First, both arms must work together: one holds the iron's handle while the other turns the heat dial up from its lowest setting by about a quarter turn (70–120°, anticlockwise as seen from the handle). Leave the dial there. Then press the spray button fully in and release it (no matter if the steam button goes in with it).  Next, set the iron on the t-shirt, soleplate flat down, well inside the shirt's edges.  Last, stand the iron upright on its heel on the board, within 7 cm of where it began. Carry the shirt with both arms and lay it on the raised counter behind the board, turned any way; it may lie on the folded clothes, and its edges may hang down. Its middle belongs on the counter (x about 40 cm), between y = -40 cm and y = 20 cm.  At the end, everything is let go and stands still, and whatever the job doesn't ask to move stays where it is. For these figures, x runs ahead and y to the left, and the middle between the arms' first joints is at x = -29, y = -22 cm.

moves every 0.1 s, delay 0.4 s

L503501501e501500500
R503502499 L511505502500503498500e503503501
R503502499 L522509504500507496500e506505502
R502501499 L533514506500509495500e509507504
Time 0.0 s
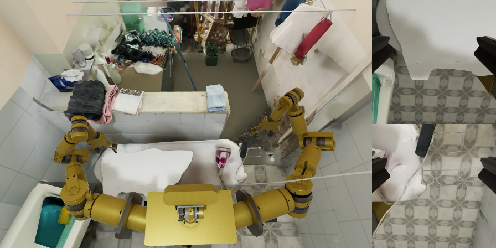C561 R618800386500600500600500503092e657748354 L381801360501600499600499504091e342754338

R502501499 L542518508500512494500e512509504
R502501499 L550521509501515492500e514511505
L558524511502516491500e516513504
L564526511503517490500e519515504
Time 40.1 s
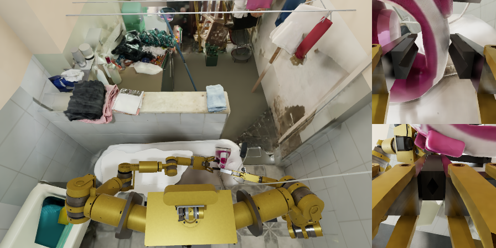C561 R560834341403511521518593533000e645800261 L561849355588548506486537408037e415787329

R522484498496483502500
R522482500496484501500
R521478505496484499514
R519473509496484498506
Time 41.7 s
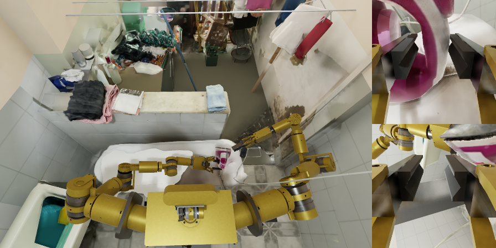C561 R570789366417546469545589509029e662770336 L561849355588548506486537408037e415787329

R489469523500500493506
R492483507
R499498501
hold
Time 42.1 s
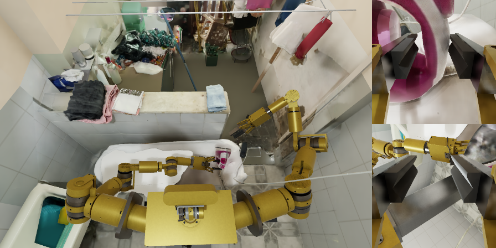C561 R566772383430564468566575504044e650752356 L561849355588548506486537408037e415787329

hold
L500490500
L500481500
L501471500
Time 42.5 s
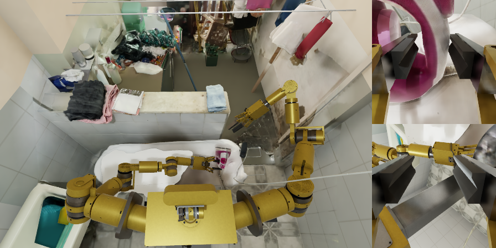C561 R565770384430564468566575505044e645746360 L561849355588548506486537408037e414787329

L501464500
L501476501
L502491501
hold
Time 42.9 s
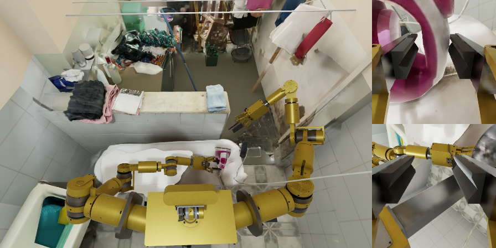C561 R565770384430564468566575505044e645746360 L560842354587550506486536408037e413787329

hold
L501498500
hold
hold
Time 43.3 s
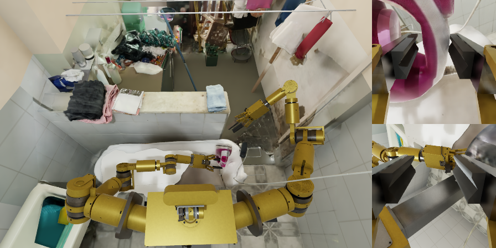C561 R565770384430564468566575505044e645746360 L561839354587549506486536408037e412787329

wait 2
L500499498e499501499
L501498493496499497490e497505496
L502496487491497494490e494509491
L501496483488496492490e491513487
L501493480485495489490e488516482
L498491479481493487490e485519478
L494489479478492486490e482520474
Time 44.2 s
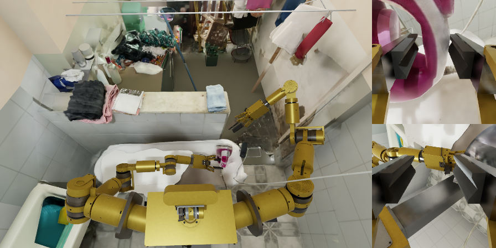C561 R565770384430564468566575505044e645746360 L562836350590543505491529405037e410790326

L489487482475490485490e479521470
L483485488473488483490e477521465
L475487493473487482490e474519462
L467489501471485482490e473517458
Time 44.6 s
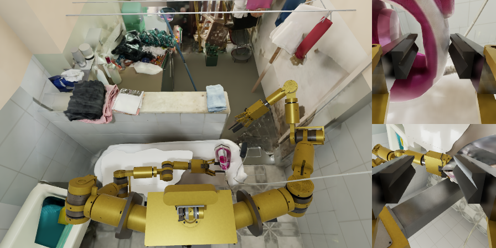C561 R565770384430564468566575505044e645746360 L562831343596526505503506400037e405796318

L458493506471484483490e471515455
L449497512471483482490e470511454
L439503515472481482490e470508452
L431510516473480484490e469504452
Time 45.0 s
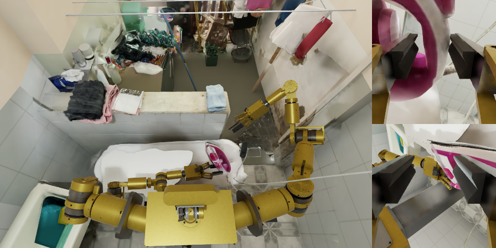C561 R565770384430564468566575505044e645746360 L553822341598502520519463409037e396803303

L423515516474479484490e470500452
L417520514476479485490e471496453
L414524509478479486490e472492455
L411526505480479487490e474490458
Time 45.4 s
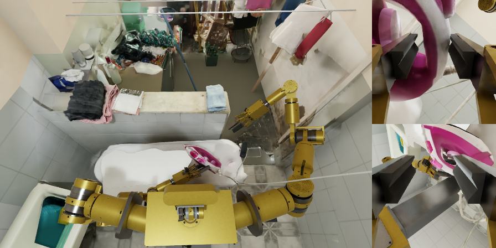C561 R565770384430564468566575505044e645746360 L528819349586488550524424439037e385807284

L412526499482479489490e475487462
L415524494485480491490e477486465
L421522490487483492490e479485469
L428519488489485494490e481485473
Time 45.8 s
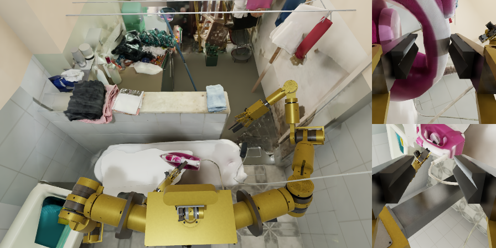C561 R565770384430564468566575505044e645746360 L485827354557491581517404478037e373804264

L438515487492486495490e485487478
L450512488494489496490e489489483
L465509490495493497490e491491488
L480505493497496499490e494494493
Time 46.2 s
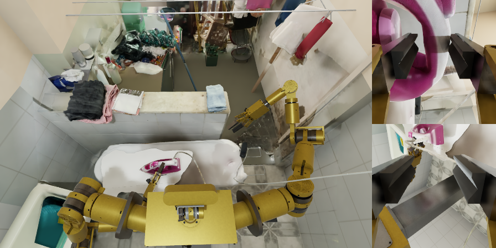C561 R565770384430564468566575505044e645746360 L452835351533500594509400497037e365798252

L493502496e498498497
hold
hold
hold
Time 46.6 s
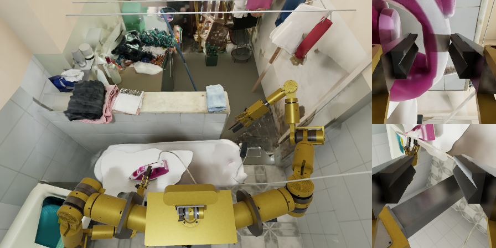C561 R565770384430564468566575505044e645746360 L439837347524504597505400503037e362795247

hold
L501501500
L500502500
L500502500
L500503500
L500503501500500499490
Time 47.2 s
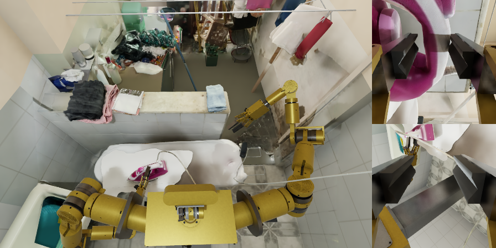C561 R565770384430564468566575505044e645746360 L439837347523505597505400504037e362795246

L501502501
L501502500
L500502500
L500502500
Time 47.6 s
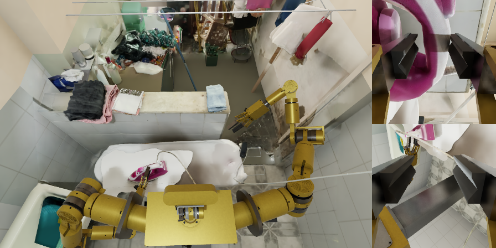C561 R565770384430564468566575505044e645746360 L438839347523505597505400504037e362795247

L500502500
L501503501
L501503501500499499490
L501502500
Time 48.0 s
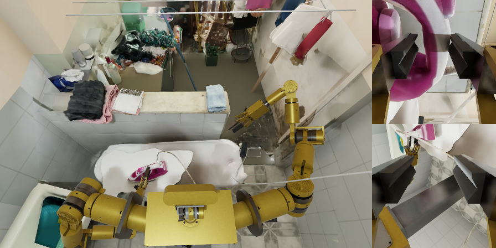C561 R565770384430564468566575505044e645746360 L438840347523505597505400504037e363796247

L501502500
L500502500
L500502500
L501503500
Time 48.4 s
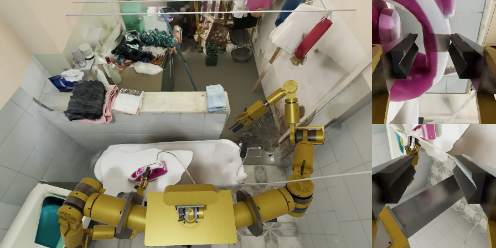C561 R565770384430564468566575505044e645746360 L438840347522504597504400503037e363796247

L501503500
L501503500
L500500500
L500500500
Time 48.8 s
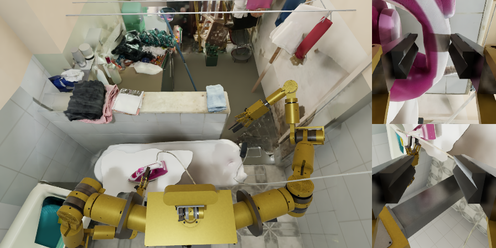C561 R565770384430564468566575505044e645746360 L438841347522504597503400503037e364796247

hold
hold
hold
L500501500500500500514
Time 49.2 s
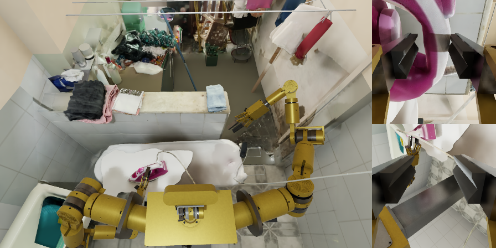C561 R565770384430564468566575505044e645746360 L439841347522504598503400503037e364796248

L500501500500500500513
L500500500500500500511
hold
hold
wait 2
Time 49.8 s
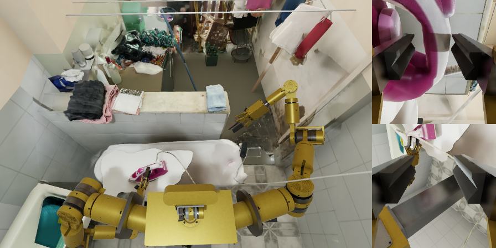C561 R565770384430564468566575505044e645746360 L438841347522504598503400503047e364796248

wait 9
L500500500500500500460
L500500500500500500460
L500500500500500500464
L500500500500500500464
L500500500500500500464
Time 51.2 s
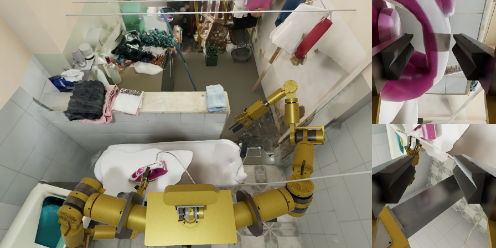C561 R565770384430564468566575505044e645746360 L438841347522504597503400503037e364796248

L500487500
L500475500
L499471500
L499471499
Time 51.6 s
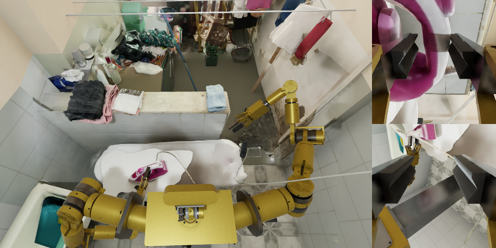C561 R565770384430564468566575505044e645746360 L438841347522504597503400503037e364796247

L499483500
L498496500
hold
hold
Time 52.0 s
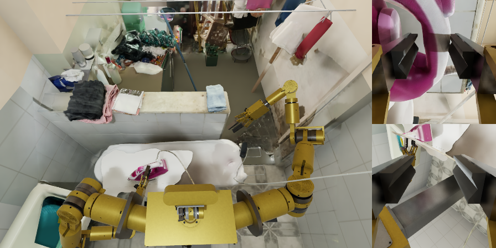C561 R565770384430564468566575505044e645746360 L440830347523504597503400504037e361794245

hold
hold
L505499501501501500490e501501502
L518500503502504502490e504505506
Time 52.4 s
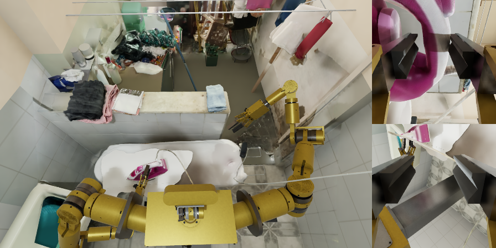C561 R565770384430564468566575505044e645746360 L439829347523504597503400504037e360793245

L536500506503508505490e508509512
L553498509505512507490e513514518
L567496509508515509490e517517525
L579495508511518511490e522519532
L589493506514521513490e525519537
L594491503517522515490e528518543
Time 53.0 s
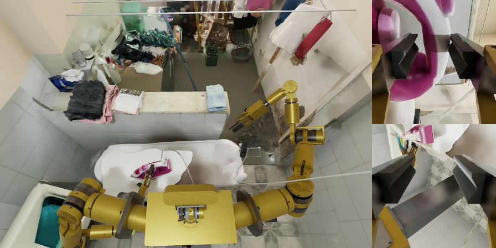C561 R565770384430564468566575505044e645746360 L453830349534503594511401499037e363796250

L596491499519523516490e531516548
L596491494522524517490e533512553
L592493490526524519490e535507556
L586497489529524520490e536502557
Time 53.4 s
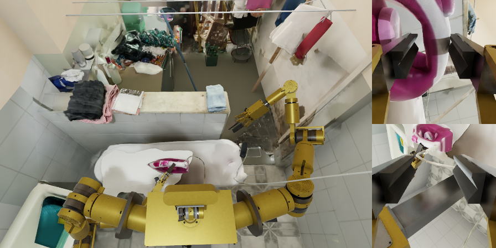C561 R565770384430564468566575505044e645746360 L490830351561497579528407475037e372803264

L577500489530524520490e536496558
L566504490531523520490e535490557
L555508495532522519490e535485555
L544511501532521519490e533480552
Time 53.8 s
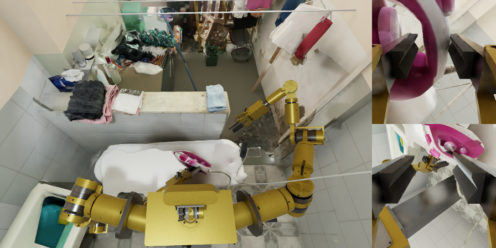C561 R565770384430564468566575505044e645746360 L534831345590500544535439429037e387806289

L533513507531519518490e531476548
L524512513529517517490e528474543
L515513517528516516490e525473538
L509510520524514514490e522472535
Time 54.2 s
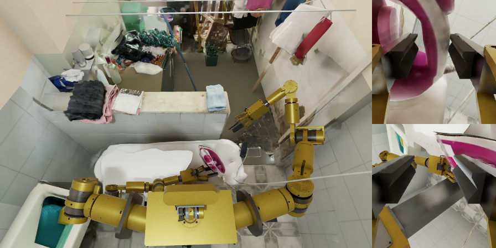C561 R565770384430564468566575505044e645746360 L555838342597517515517486402037e400800311

L504507523519511512490e518475527
L501505520516508510490e514480520
L501501516512506507490e510485514
L500500510508504504490e506491508
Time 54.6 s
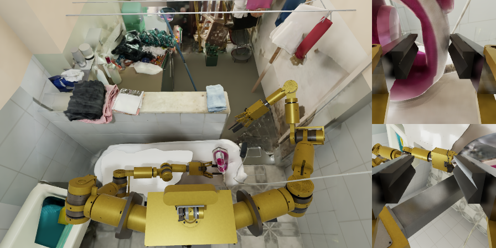C561 R565770384430564468566575505044e645746360 L560845347593536503495521402037e408792325

L501497505503501501490e502496503
hold
hold
hold
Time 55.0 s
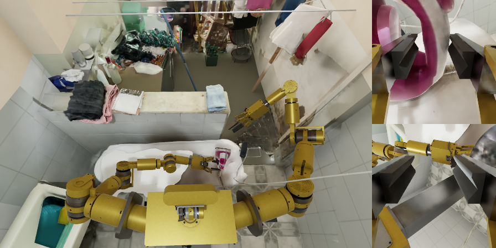C561 R565770384430564468566575505044e645746360 L559847354588547501483535408037e413785332

hold
hold
hold
hold
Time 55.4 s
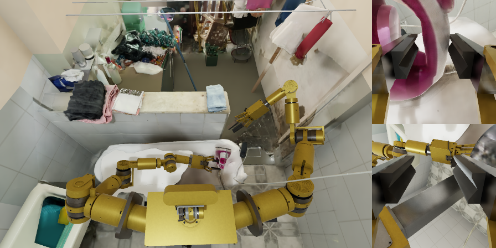C561 R565770384430564468566575505044e645746360 L559847354588547501482536408037e413785332

L500501500
L501502500
L500503500
L500503500
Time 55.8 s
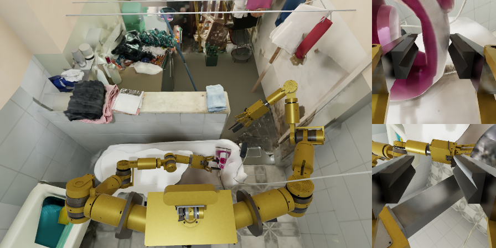C561 R565770384430564468566575505044e645746360 L559847354588547501482537409037e413784332

L500502500
L500502500
L501502500
L500503499
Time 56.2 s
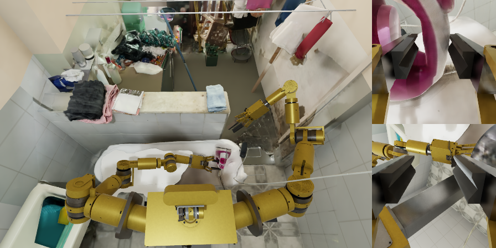C561 R565770384430564468566575505044e645746360 L559848354588547501482537409037e413784332

L500503499
L500502500
L500503500
L500503500
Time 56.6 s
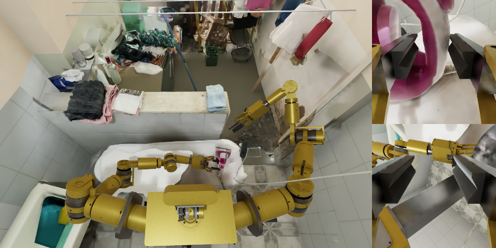C561 R565770384430564468566575505044e645746360 L560848354588547502482537409037e414784332

L500502500
L500503500
L500503499
L500503499e501496503
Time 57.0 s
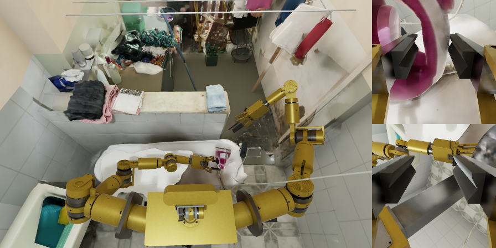C561 R565770384430564468566575505044e645746360 L560849354588547501482537409037e414784332

L500504500e502496504
L499504501
L499503500
L499504500
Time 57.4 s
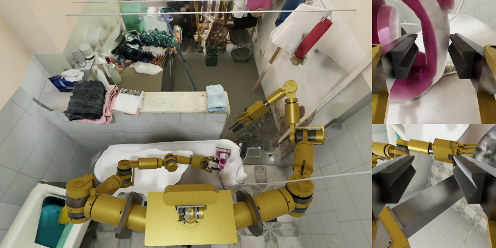C561 R565770384430564468566575505044e645746360 L560849354589546502482537409037e414784333

L500500500
L500500500
hold
L499502500
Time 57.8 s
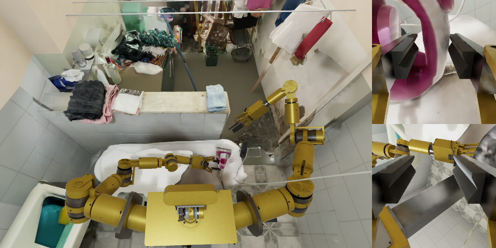C561 R565770384430564468566575505044e645746360 L561849354589546502482537409037e415783333

hold
L499502500
L500501500500500500514
L500501500500500500512
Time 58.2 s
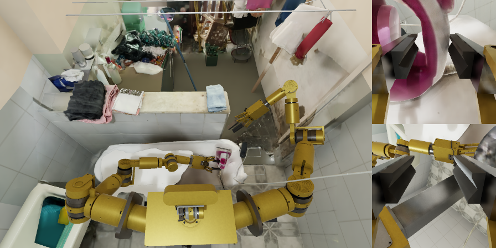C561 R565770384430564468566575505044e645746360 L561849354589546502482537409037e415783333

L500501500500500500510
hold
hold
hold
hold
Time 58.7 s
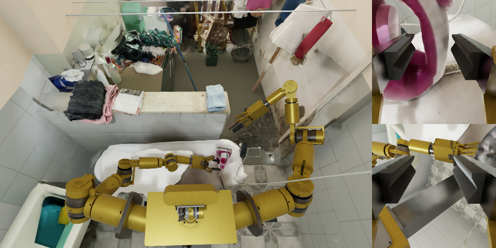C561 R565770384430564468566575505044e645746360 L560850355589546502482538409046e414783333

L487492500
L475484500
L468484503
L468484503
L463479507500497504500
L459474511501495508500
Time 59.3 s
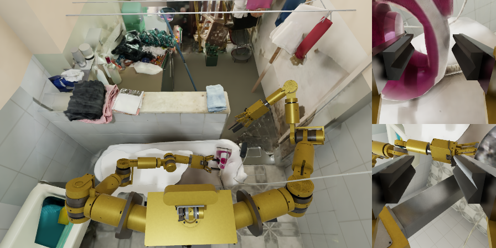C561 R565770384430564468566575505044e645746360 L555845354589546501481538410046e407785333

L459468512502495509500
L458467513502495510500
L458467513502494510500
L459464514502494510500
